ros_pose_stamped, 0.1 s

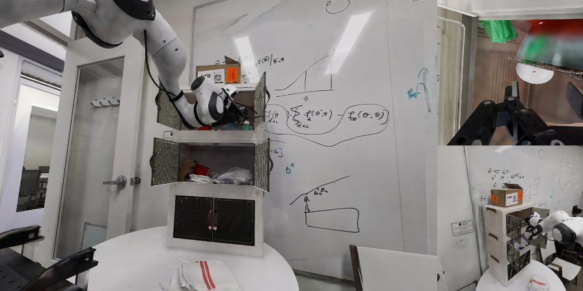R 881 -162 653, 95 -23 -20, 22 97 -8, 56. Camera 4 -448 415, 90 43 10, 43 -90 3
pose: {position: {x: 0.8807, y: -0.1616, z: 0.6528}, orientation: {x: 0.059, y: 0.771, z: -0.100, w: 0.626}}
gripper: {position: 0.0559}

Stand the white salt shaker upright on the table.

pose: {position: {x: 0.8811, y: -0.1670, z: 0.6583}, orientation: {x: 0.070, y: 0.768, z: -0.102, w: 0.629}}
gripper: {position: 0.0563}
